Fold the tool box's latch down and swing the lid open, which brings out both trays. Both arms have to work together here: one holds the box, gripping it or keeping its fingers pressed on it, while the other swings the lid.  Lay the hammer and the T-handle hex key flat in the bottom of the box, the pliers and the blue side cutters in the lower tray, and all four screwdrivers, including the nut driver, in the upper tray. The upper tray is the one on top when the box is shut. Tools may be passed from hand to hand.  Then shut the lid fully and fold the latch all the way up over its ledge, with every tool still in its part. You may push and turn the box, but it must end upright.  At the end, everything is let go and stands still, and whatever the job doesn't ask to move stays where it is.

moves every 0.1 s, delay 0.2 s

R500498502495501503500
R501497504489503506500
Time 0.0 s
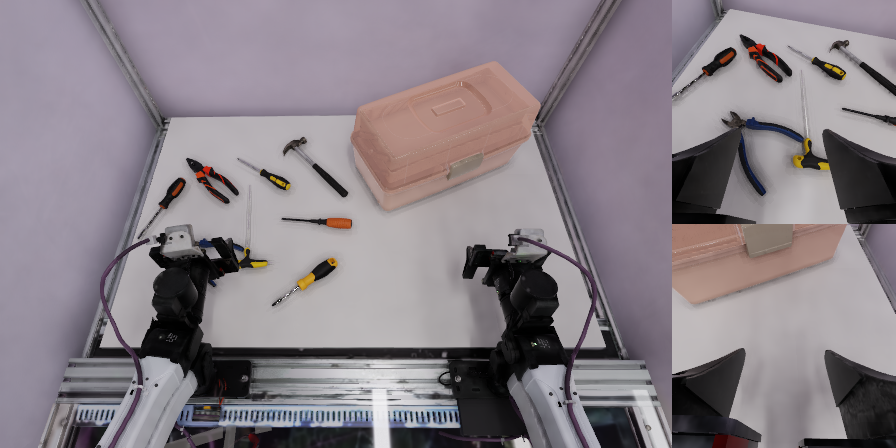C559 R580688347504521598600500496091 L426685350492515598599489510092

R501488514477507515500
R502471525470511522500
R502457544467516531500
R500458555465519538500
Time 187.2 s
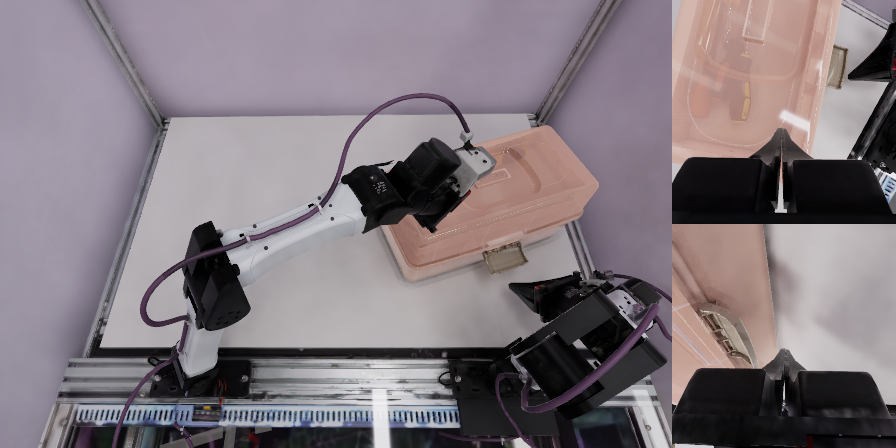C559 R594701330474567569519574436000 L550659349568562538549499413000

R502499501 L499506499
L499506498
L499506498
L499506498
L499506498
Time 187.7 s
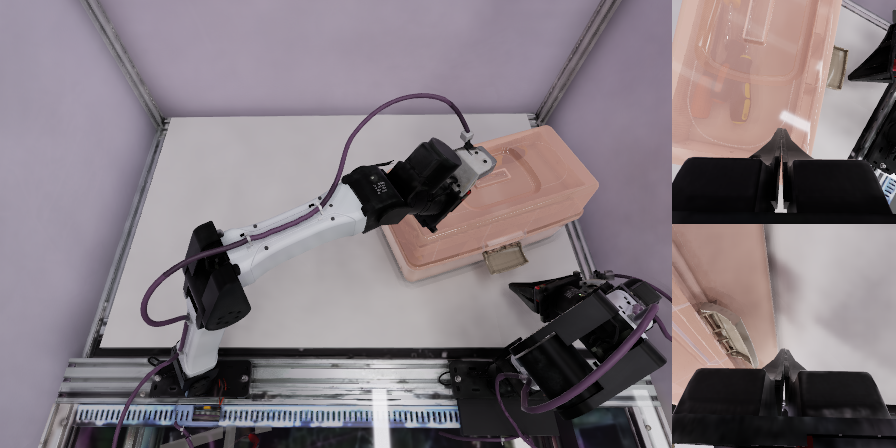C559 R594701330474567569520574436000 L551659349569562538549499413000

L499506498
R499499507501500500500 L499506499
R497498514502500500500 L499506498
R495495522504500500500 L499506498
R493492527505500500500 L499506499
R495487521506502502500 L499506498
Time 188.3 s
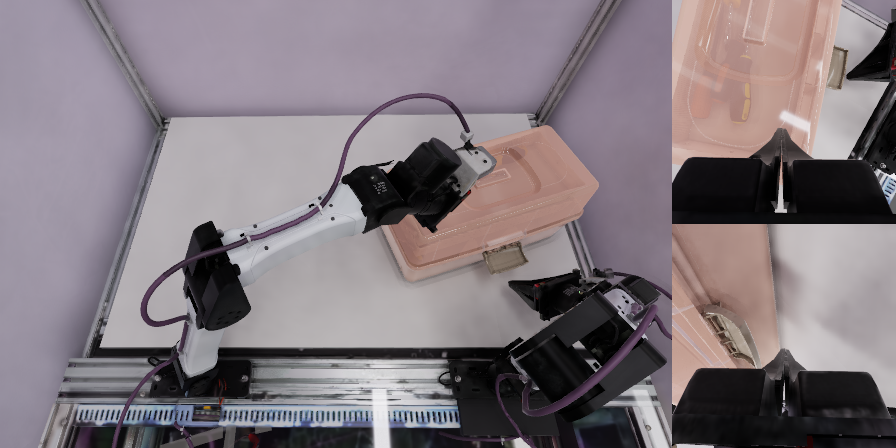C559 R593700332474567570520575436000 L551659349569562538549499413000

R498481515507502503500 L499506498
R500478509508503503500 L499506499
R499475508508501504500 L499506498
R497473511509500504500 L499506498
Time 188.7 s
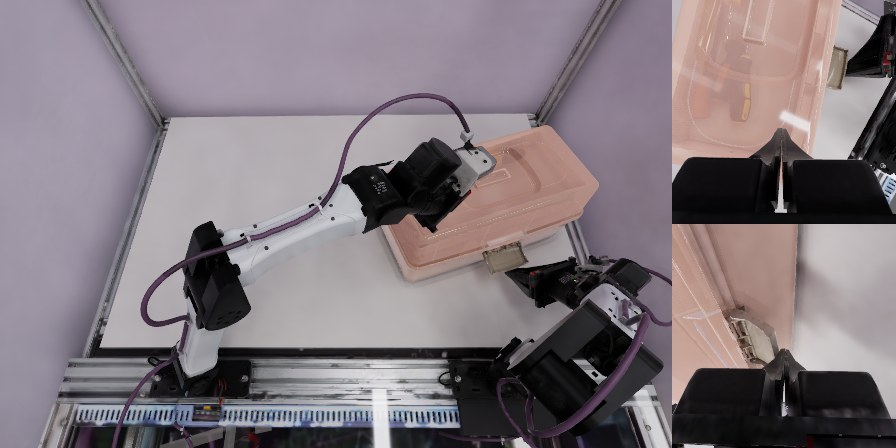C559 R592696338474563573520578440000 L551659349569562538549499413000

R497473513509500504500 L499506498
R497476515509500504500 L499506499
R498478518509500502500 L499506499
R498482520509499501500 L499506498
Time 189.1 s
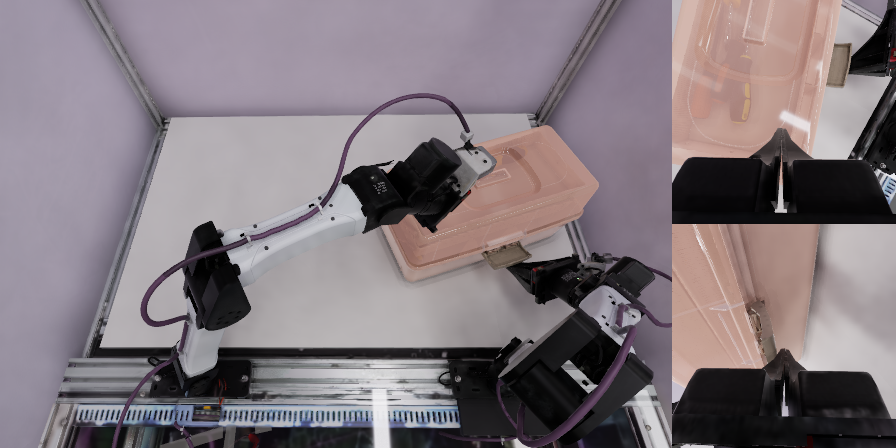C559 R590692339473558577516581444000 L551659349569562538549499413000

R498485521509499501500 L499506498
R499487520508500501500 L499506498
R499490518508500501500 L499506498
R499492514507500501500 L499506498
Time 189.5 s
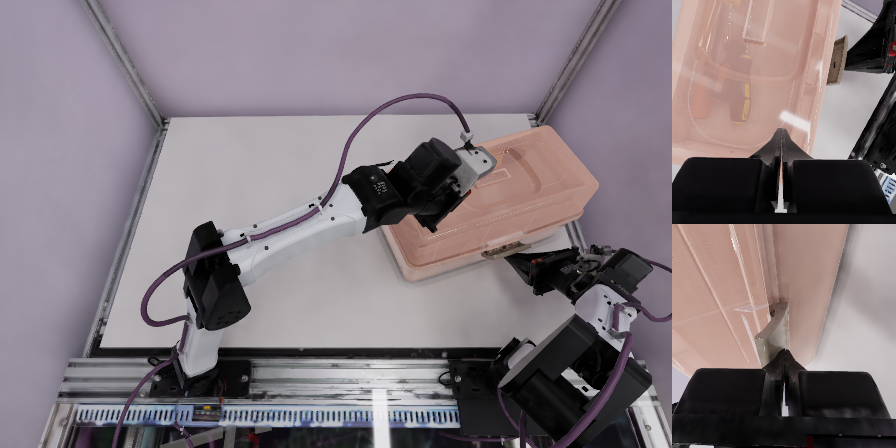C559 R589688344471553580514585449000 L551659349569562538549499413000

R500494511506500500500 L499506499
R500498507504500500500 L499506498
R500498506503499499500 L498506498498501502500
R500498506503499499500 L498506498498501502500
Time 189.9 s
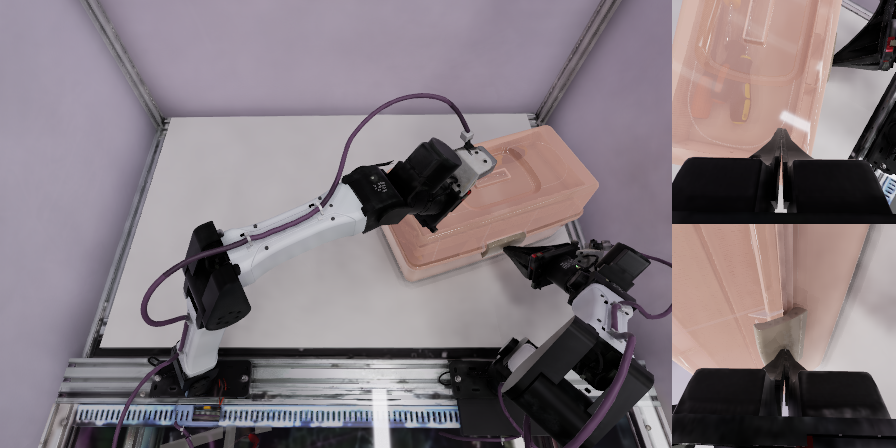C559 R589687346471550582513587452000 L551659350569562538549500413000

R500498506503499498500 L498506498498501502500
R500498506503499498500 L498506498498500503500
R501498505503499498500 L498506498498500503500
R501498505503499498500 L498506498498500503500
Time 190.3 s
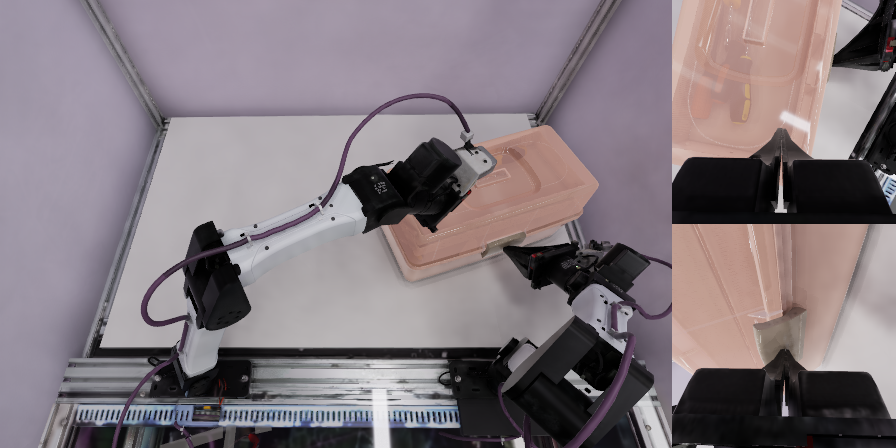C559 R589687346471550582512587452000 L551659350569562539549500413000

R501498505503499498500 L497506497498500503500
R501498505503499498500 L496506497498501503500
R501498505503499498500 L496506497498501503500
R501498505503499498500 L496506497498501503500
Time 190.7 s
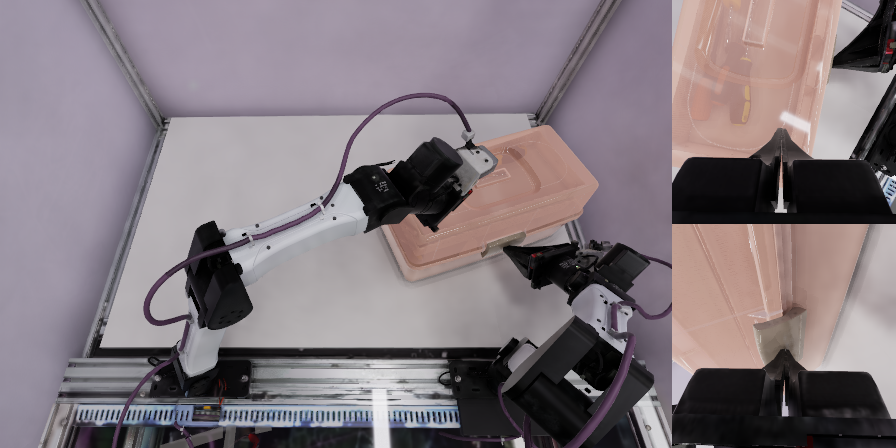C559 R589687346471550582512587452000 L551659350569562539549500413000

R503498499502499498500 L494498496498500503500
R505498493501499497500 L493490496498500503500
R508497483499499497500 L489477494498500503500
R510497473496498496500 L485463491
R511488470491498495530 L471455482499500501530
R507480470487496493530 L461447476501501498530
R502475473483495493526 L448443467503501494526
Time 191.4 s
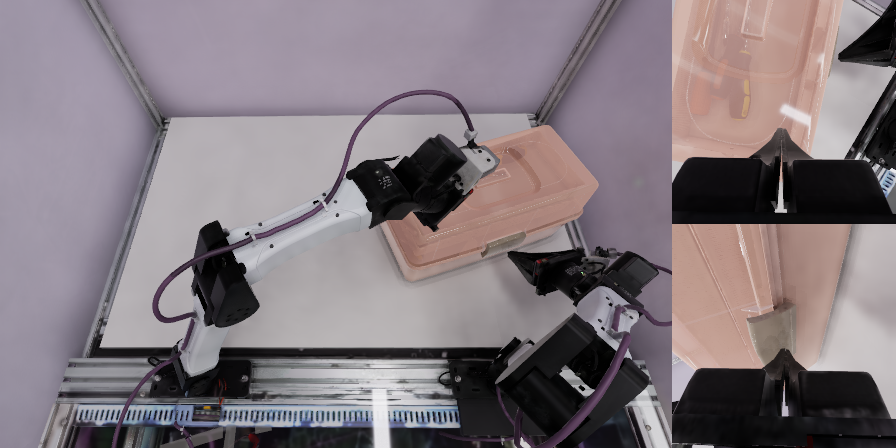C559 R593686341474552581512585449003 L549659348563569536550500413004

R499477474480496493500 L437439458504501492500
R498485476480498495500 L441437458505501489500
R498492479482499496500 L452436464507502486500
R497500483487499498500 L469444475506501486500
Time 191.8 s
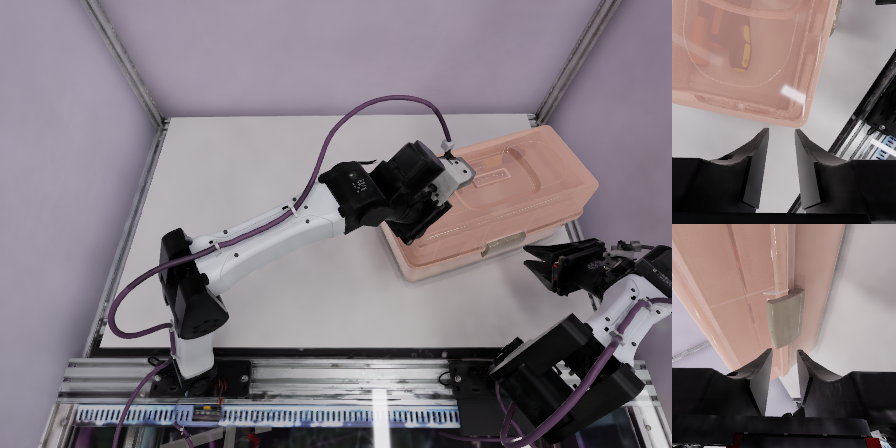C559 R595676337475562574519578441029 L531656338558574534550500413030

R498502487490499498500 L478457483505501488500
R499503491493499498500 L490464490505500489500
R501501493495499497500 L495468493504500490500
R502500495497498496500 L498465495505500489500
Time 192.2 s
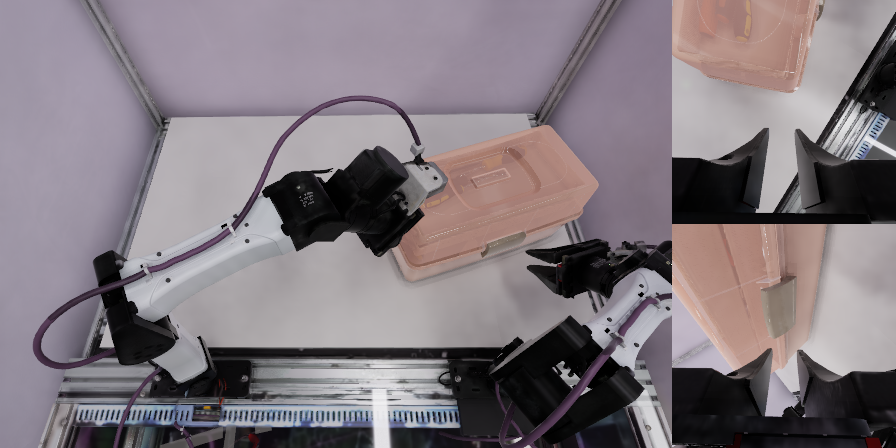C559 R594676333475568569518573434029 L522650332560572534549500413030

R502499496497498496500 L500462496505500488500
R502499497498499497500 L500461497505500488500
R501500498 L500462497505500488500
R500501498 L500463497505500488500
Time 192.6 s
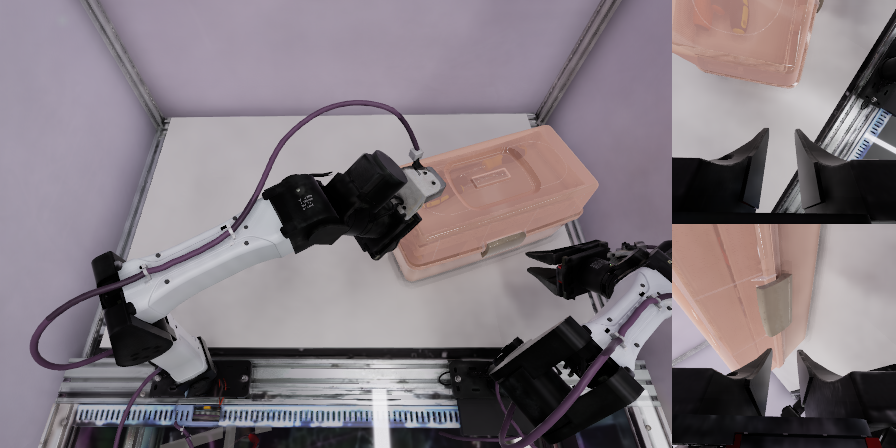C559 R594676333476570567520571433029 L522651332560573534549500413030

L501467498505500489500
L503475500503500491500
L506487502502500495500
L506497503
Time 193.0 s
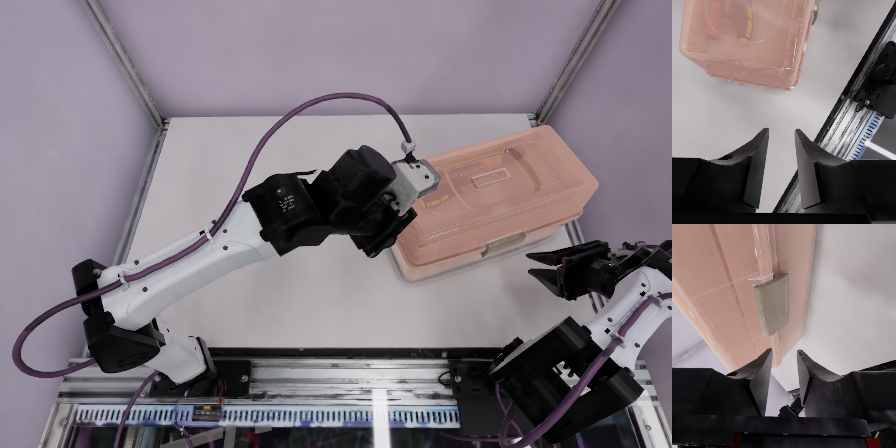C559 R594676332476571566521570432029 L520642330566566537548500412030

L505500503
L504502502
L503504502
L502506501
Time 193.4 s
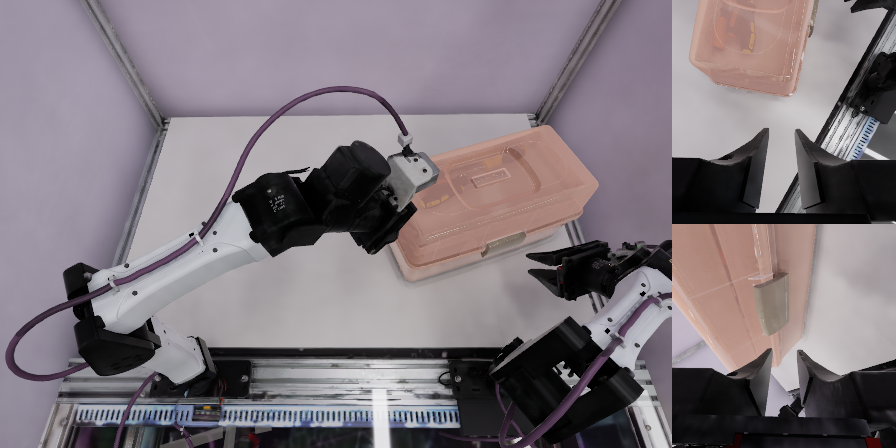C559 R594676332476571566521570432029 L521640331568563537549500413030

L501504501
hold
hold
hold
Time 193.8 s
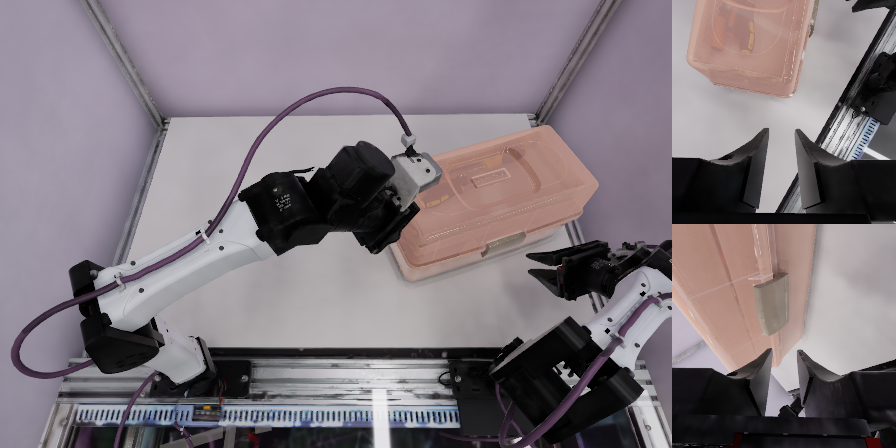C559 R594676332476571566521570432029 L522641331567565537549500413030

hold
hold
hold
hold
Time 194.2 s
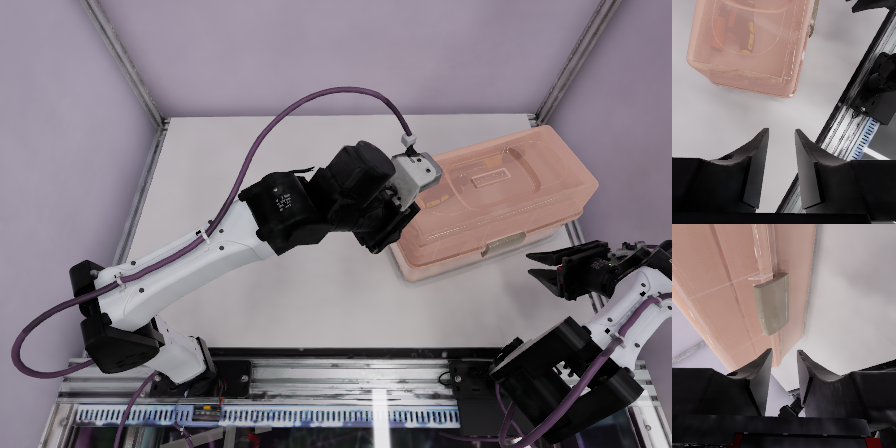C559 R594676332476571566521570432029 L522641331567564537549500413030

hold
hold
hold
hold
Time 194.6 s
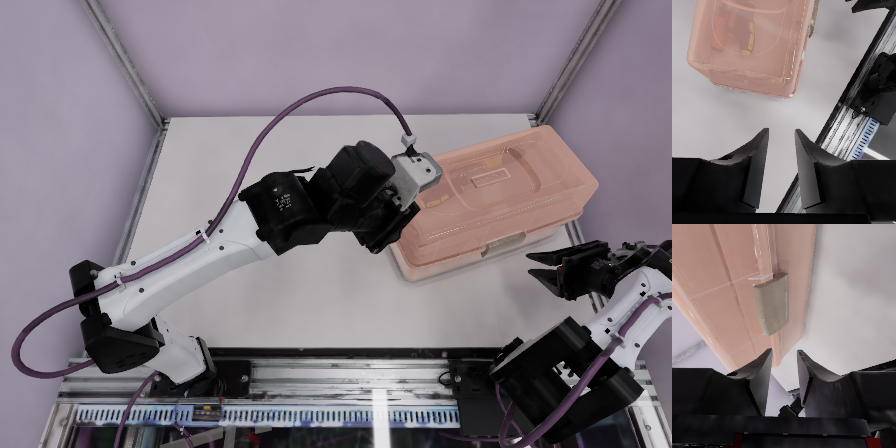C559 R594676332476571566521570432029 L522641331567564537549500413030

hold
hold
hold
hold
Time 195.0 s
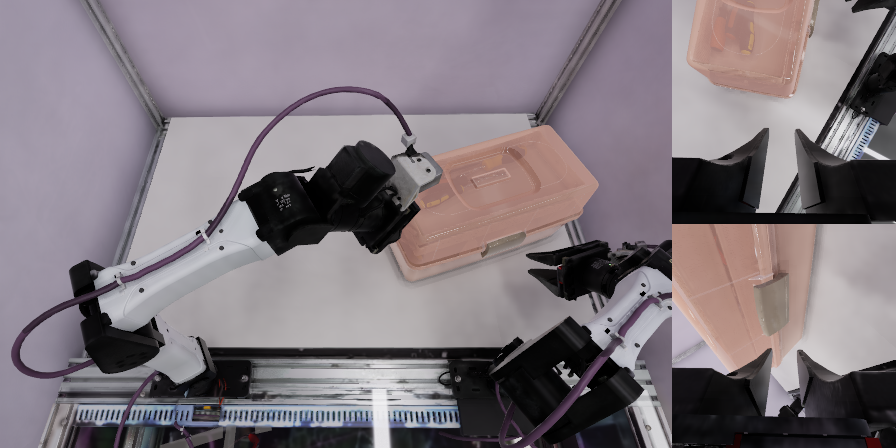C559 R594676332476571566521570432029 L522641331567564537549500413030

done
